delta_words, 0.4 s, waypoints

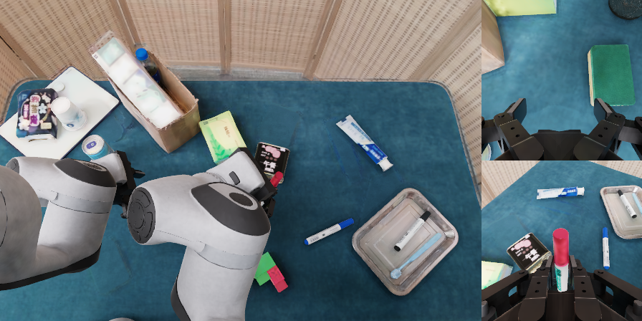R 68 642 186, 56 76 33, 53 -2 -85, 18. L -223 789 216, 43 88 19, 39 0 -92, 83. Camera 865, 2 93 36, 100 -2 0

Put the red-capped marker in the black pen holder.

R left 12 up 3 away 7 tipaway 3 cw 1 tipright 3 close 18 L right 0 open 1
